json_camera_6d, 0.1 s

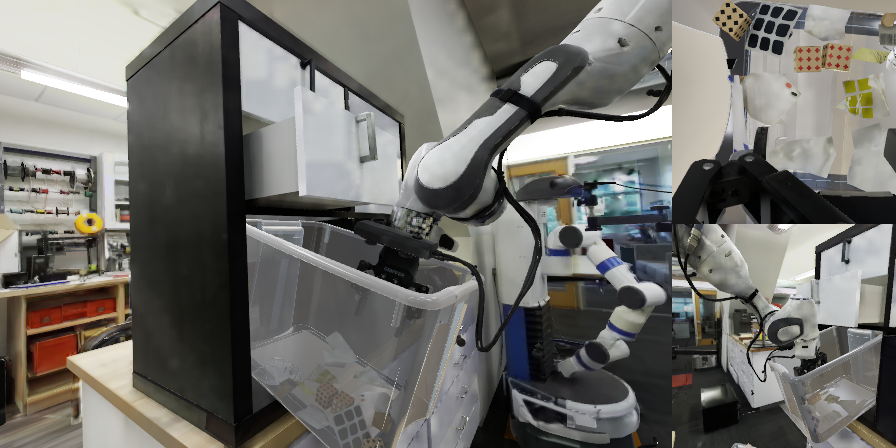R 76 186 552, -33 94 0, -78 -27 56, 81. Camera 337, -5 -100 4
{"arm": {"position": [0.076, 0.186, 0.552], "rotation": [-0.528, -0.182, -0.829, -0.784, -0.272, 0.559], "gripper": 0.081}}

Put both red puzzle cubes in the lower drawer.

{"arm": {"position": [0.048, 0.215, 0.545], "rotation": [-0.663, -0.342, -0.666, -0.642, -0.198, 0.741], "gripper": 0.080}}
